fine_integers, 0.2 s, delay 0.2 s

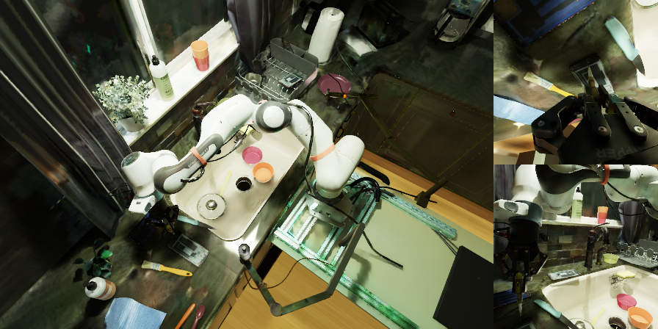R 555 -398 107, 16 38 -91, -91 42 1, 19. Camera 652 64 1182, -41 -32 -85, -62 79 0
55504,-39824,10706,-14932,23312,3399,1893

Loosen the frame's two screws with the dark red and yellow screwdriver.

57033,-39599,11083,-11179,26469,2953,12
